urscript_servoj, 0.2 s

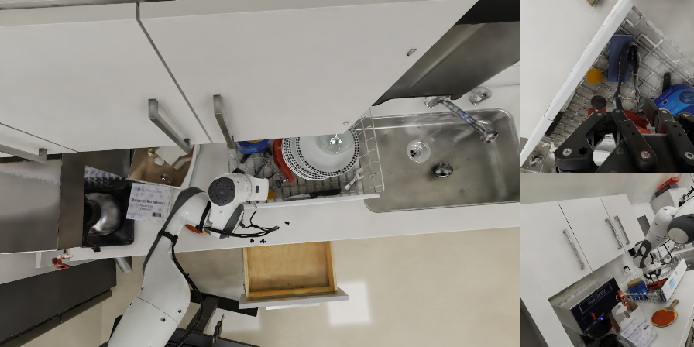R joints 10 48 -26 -75 14 134 24, 791 -136 164, 20 -16 -97, 63 77 0, 36. Camera 670 -182 1167, 16 3 -99, 19 -98 1
servoj([0.1773, 0.8459, -0.4479, -1.3126, 0.2368, 2.3398, 0.4255])
rq_move(150)

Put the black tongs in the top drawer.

servoj([0.1535, 0.9381, -0.4379, -1.2572, 0.2496, 2.3897, 0.4432])
